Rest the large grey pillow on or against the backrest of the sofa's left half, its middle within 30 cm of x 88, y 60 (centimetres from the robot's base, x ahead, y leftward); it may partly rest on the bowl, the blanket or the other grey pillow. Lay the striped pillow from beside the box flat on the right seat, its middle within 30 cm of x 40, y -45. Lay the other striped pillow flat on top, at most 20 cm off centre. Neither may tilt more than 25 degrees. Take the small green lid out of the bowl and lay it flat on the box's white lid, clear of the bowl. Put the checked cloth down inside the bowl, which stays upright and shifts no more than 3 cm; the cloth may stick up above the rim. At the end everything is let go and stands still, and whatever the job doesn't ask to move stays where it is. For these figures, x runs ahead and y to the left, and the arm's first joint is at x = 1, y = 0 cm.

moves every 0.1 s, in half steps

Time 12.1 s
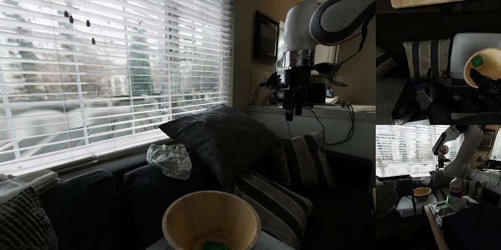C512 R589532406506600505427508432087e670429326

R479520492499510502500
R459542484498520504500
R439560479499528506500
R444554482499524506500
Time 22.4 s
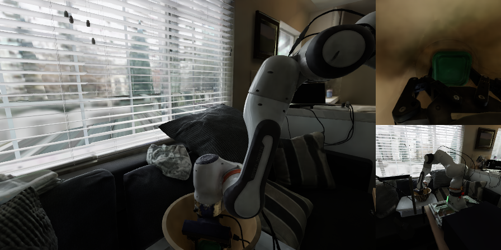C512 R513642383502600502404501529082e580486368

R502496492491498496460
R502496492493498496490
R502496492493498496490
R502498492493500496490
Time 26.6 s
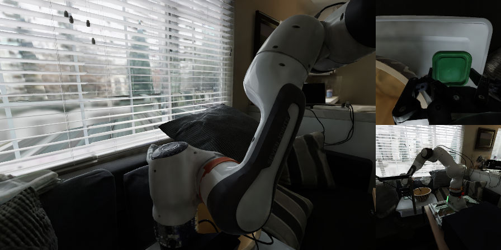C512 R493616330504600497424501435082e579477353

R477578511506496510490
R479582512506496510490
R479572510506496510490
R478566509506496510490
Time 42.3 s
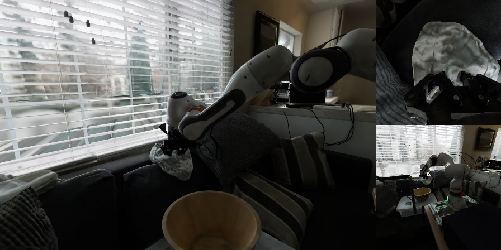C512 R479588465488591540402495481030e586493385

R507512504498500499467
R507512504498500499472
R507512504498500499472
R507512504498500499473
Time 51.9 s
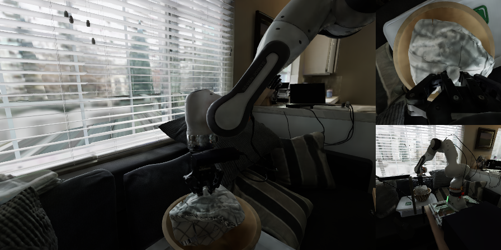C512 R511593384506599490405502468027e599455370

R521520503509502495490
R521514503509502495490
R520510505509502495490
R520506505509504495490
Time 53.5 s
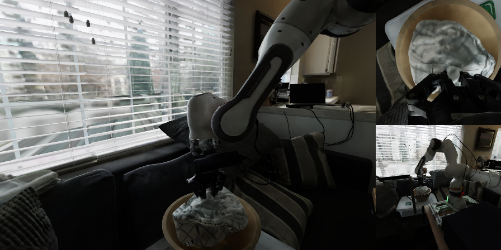C512 R514595385507600494405505469027e598455369

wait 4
R498506499
R499512497
R500518496
R498524495
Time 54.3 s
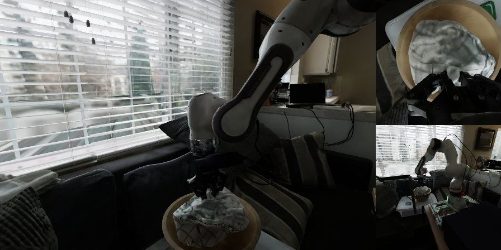C512 R514595384507600494405505469027e598455369

R498528495
R497526496
R497524496
R496520498
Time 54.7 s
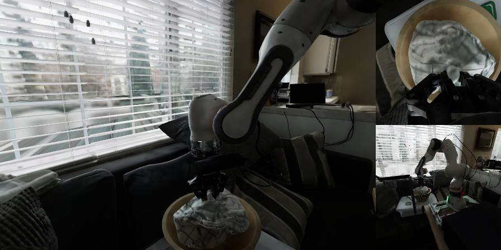C512 R514596384507600493405505469027e598455369

R496518498
R495518497
R495518497
R496516500
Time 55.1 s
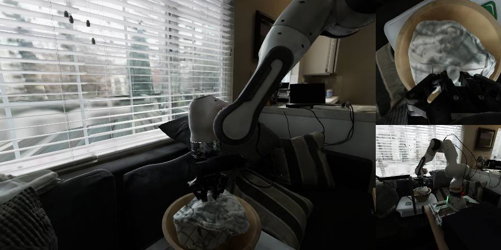C512 R514597384507600493405505469027e598455369

R496512500
R495508502
R496504504
R496502504
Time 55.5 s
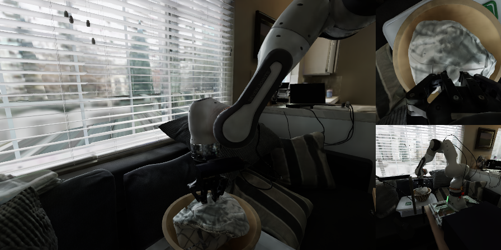C512 R514598383507600493405505469027e597456370

R496500503
hold
hold
hold
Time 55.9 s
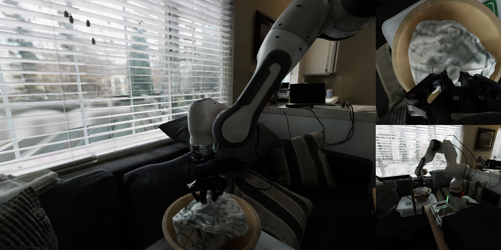C512 R514599384507600493405505469027e597457370

hold
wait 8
R502498501499500497540
R502498501501500498540
R500498500500500500540
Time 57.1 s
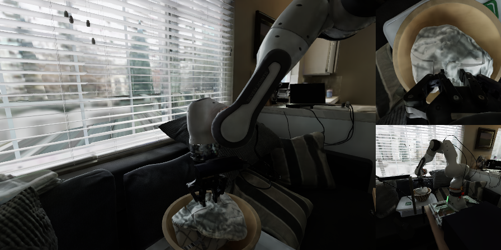C512 R514598384508599493405505469035e597457370

R500500500500500500540
R500500500500500500540
R500500500500500500532
R500500500500500500522
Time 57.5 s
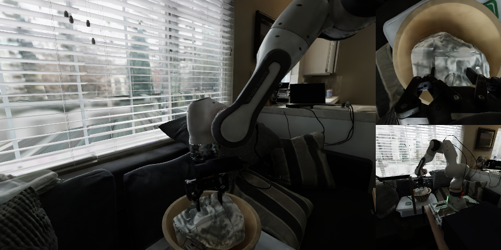C512 R514598384508599493405505469078e597457370

R500500500500500500513
hold
hold
hold
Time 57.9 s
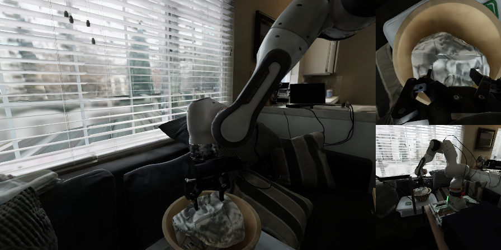C512 R514598384508599493405505469086e597457370

hold
hold
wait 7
R498454508503494504500
R495406515504486504500
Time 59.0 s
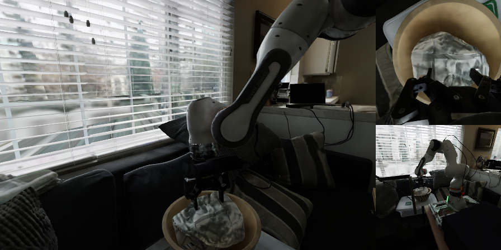C512 R513597384507600494405505468086e598456369

R495362524507480508500
R498334526507476508500
R510334529506474510500
R524346532506474510500
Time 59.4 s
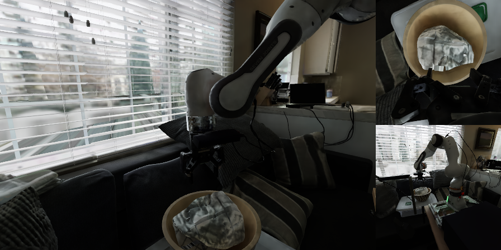C512 R510575389503600500408503461086e605447366

R545372540505476513500
R561392548504478515500
R575420552503482517500
R579438552502484519500
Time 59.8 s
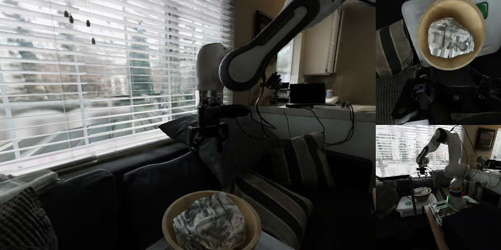C512 R515559399498600504411500454086e617438363

R571454542501486521500
R571468542500488522500
R572476544499490524500
R575480551501492525500
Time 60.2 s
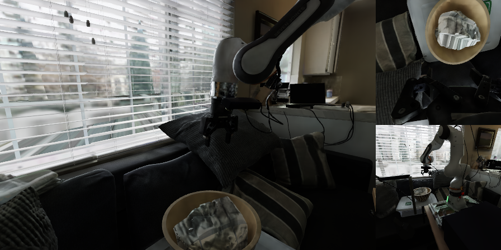C512 R524554408490599504413493451086e626433361

R562484537501494521500
R563484540501494521500
R563482544503494521500
R569482554504492524500
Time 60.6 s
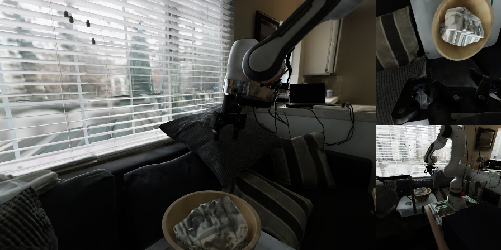C512 R532552415482598503415486450086e632431359

R560484545505494521500
R564484547505494521500
R565484550505496521500
R572482558506496523500
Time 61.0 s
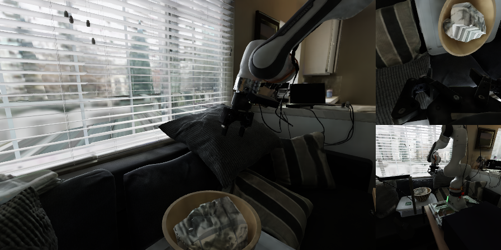C512 R539550422475597503416480449086e636429358

R561486548506496519500
R566486552508496520500
R567488553507498521500
R575488561508498524500
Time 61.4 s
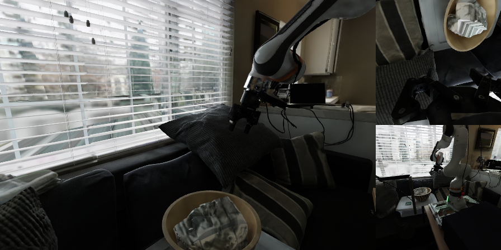C512 R548549431465594502419471449086e639428357

R563492549509500518500
R568494551508500520500
R571494551507502521500
R580496559508504524500
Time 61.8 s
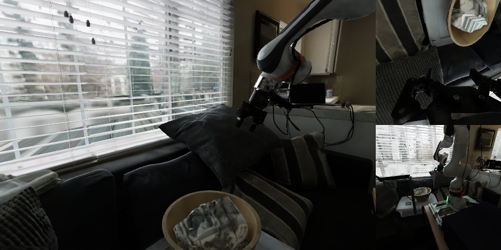C512 R556548439456590503422463450086e642428357

R566496546509502518500
R569500545507504517500
R571500542504504520500
R579502548502504523500
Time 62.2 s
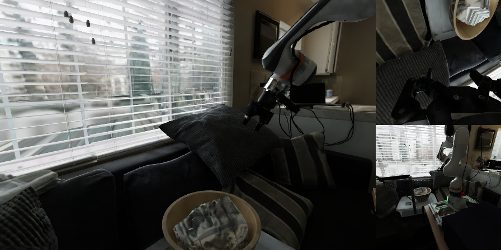C512 R565548446448585505424457452086e644428358

R591506556500506527500
R593508559502508528500
R589512559502510528500
R587520559500510527500
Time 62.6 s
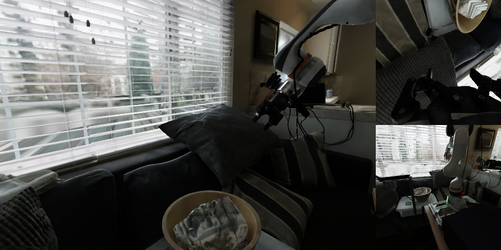C512 R577548454437577506429445456086e646428361

R584526559499512529500
R583528563499512529500
R583530567499514529500
R582534569499516529500
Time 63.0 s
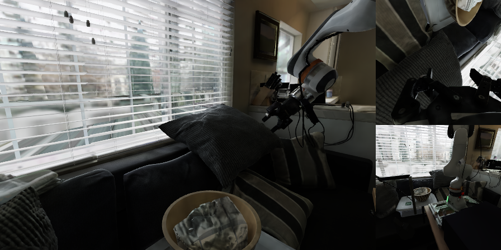C512 R589550461427567507435433463086e648430367

R582536569498516530500
R582538569497518530500
R585540571497518530500
R585542571497518530500
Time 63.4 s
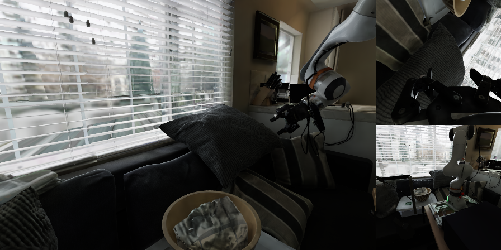C512 R599553467418557510443423470086e648433375

R585544571497520530500
R587544572497520530500
R588546570499520529500
R588546570499520529500
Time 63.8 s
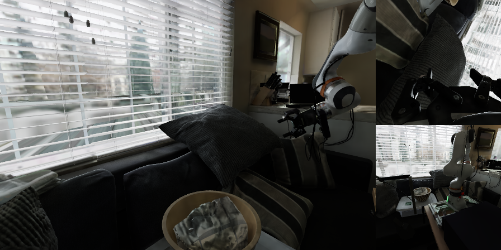C512 R613557476411542516455413480086e650440388

R588546570499520529500
R588546570497520530500
R590546571497520530500
R592546572497522530500
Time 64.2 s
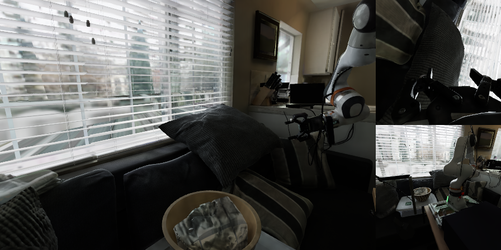C512 R623560482407531521466407486086e654447398

R592546572496522531500
R590544571494522530500
R589544573491522531500
R589542573491522531500
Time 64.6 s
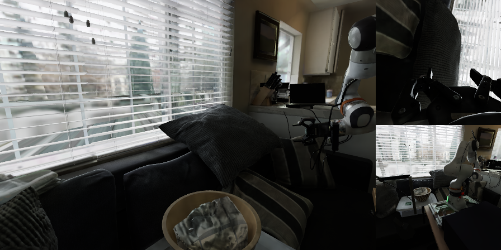C512 R635565489406518528479402492086e661458407

R588544575492522534500
R588546575492522534500
R586548574492522534500
R581556576492522534500
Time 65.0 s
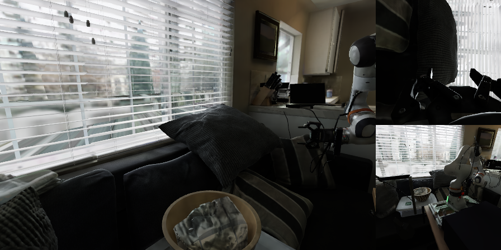C512 R646569497406505535494400499086e670470414

R576562577492524534500
R570564575493522532500
R563572576493522532500
R559578576494522530500
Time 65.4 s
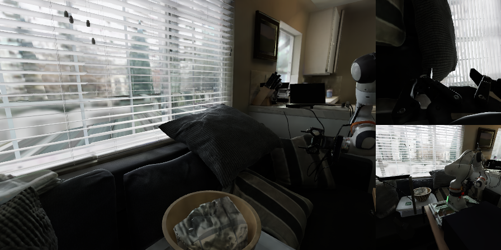C512 R655578506410493544511401505086e678486418

R555578574494522530500
R544564560497518523500
R542556554498516521500
R540548551499516520500
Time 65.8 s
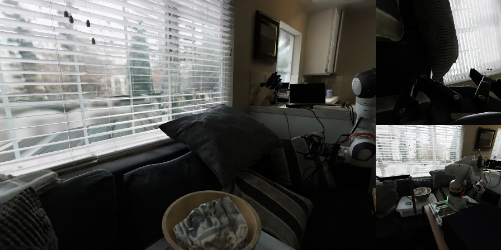C512 R659587513414485549521403507086e682500419

R539542548500516518500
R539540544499514515500
R537536538500514513500
R537532534500514513500
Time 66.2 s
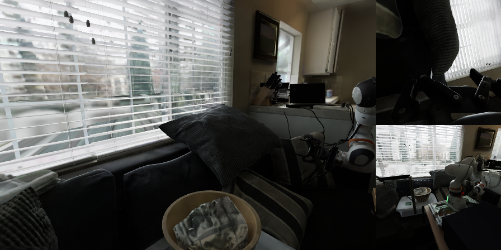C512 R660591516416481551526404508086e684508419

R535526533501514512500
R534524530499514511500
R534524530499514511500
R535524528499516511500
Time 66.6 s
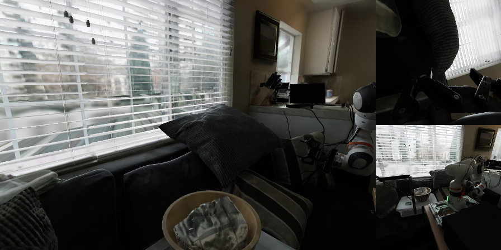C512 R661594518417478552530405509086e685514419

R534520526500514509500
R533518523499514506500
R531514522500514504500
R531510519500514504500
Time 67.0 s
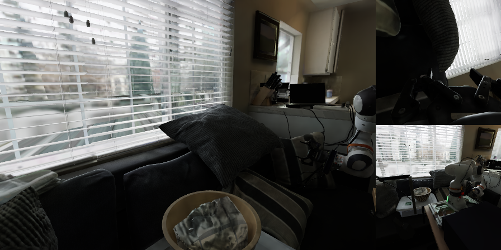C512 R661596519418477552532406509086e685516418

R529508519500514504500
R529508519500514504500
R526510515499512502500
R519512512500508500500
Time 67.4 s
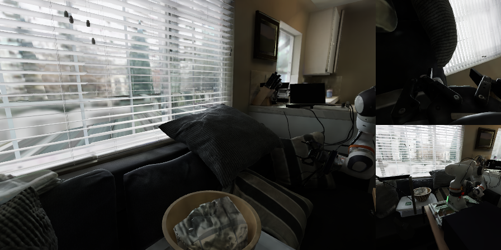C512 R664596520420475555534406507086e686517418

R509508509
R499504506
R496502504
R495500502
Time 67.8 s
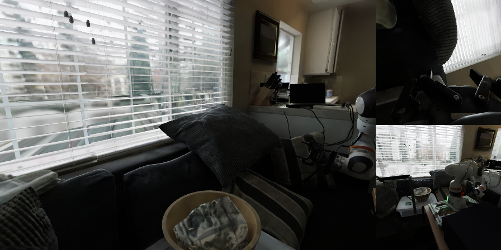C512 R666597522422475557534406506086e687519417

R496500498
R496502498
R497502496
R497502496
R497502496
R497502496
R497502496
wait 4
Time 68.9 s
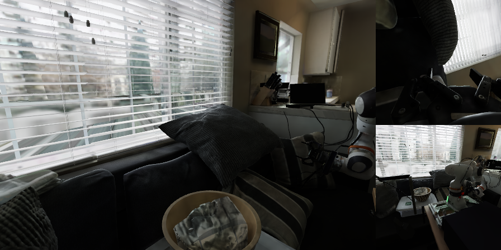C512 R665597522421476557534406506086e686519417

hold
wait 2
R471494508
R443492516500502500500
R429488523
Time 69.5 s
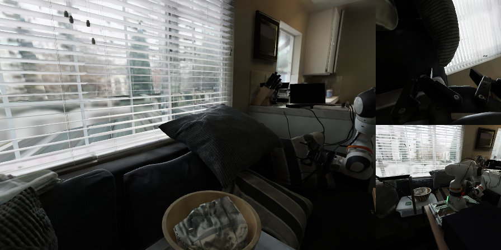C512 R661597522421476556533406507086e685518418

R416482534
R415474541500506500500
R444476533500508500500
R453474532500508500500
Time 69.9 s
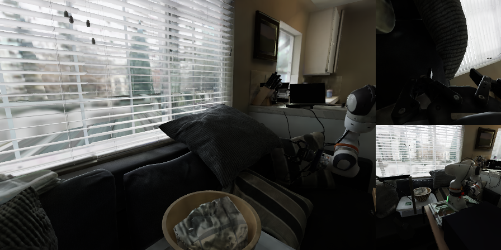C512 R648596527420476556533406507086e679517420

R461472534500508500500
R475476528500506500500
R472474531502506501500
R473476531
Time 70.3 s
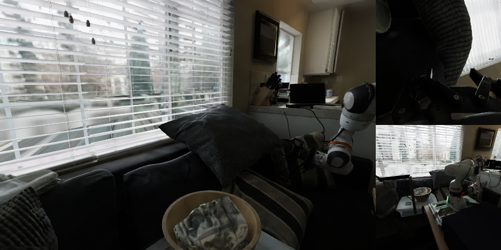C512 R643594530421476556533406507086e677516421

R472476533502506501500
R480480528
R484480528
R487482527
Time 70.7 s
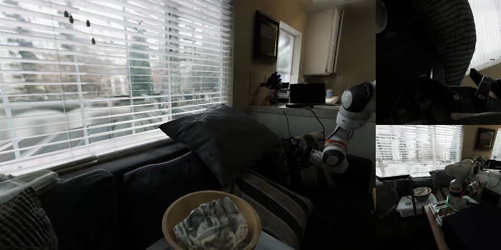C512 R639593533421477557533406507086e675515422

R489482528
R489482528
R489482528
R489482528
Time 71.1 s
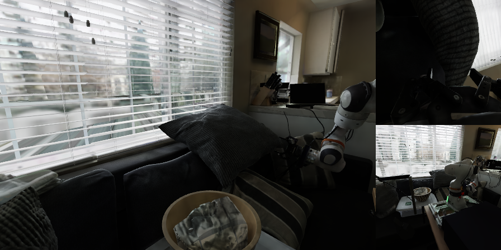C512 R637592534421477557533406507086e674515422

R489484526
R493484523
R499486520
R503488517499504502460
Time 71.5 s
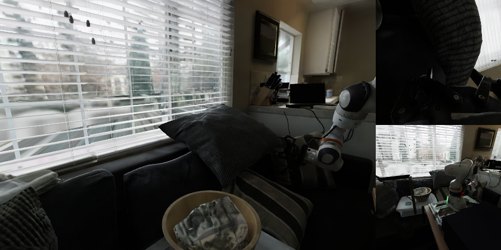C512 R635592536421477557532406507085e673515422

R505488516499504502460
R505488516501504503460
R505488513501504503460
R504492511499502502460
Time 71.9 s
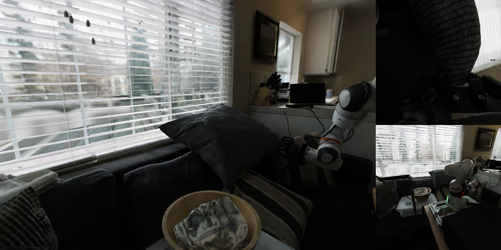C512 R635591537422476557533406506053e673515422

R504496506499502502460
R505496503499502502460
R506492501501500503465
R506492501501500503465
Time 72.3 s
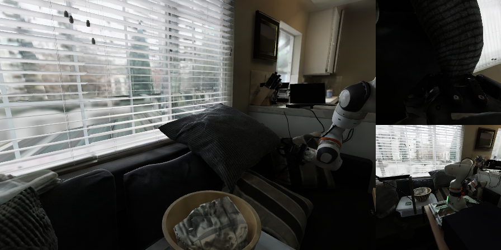C512 R635591537422477558532406506035e673515422

R506492501501500503465
R506492501
R506492501
R506492501
R504492502
R502492501
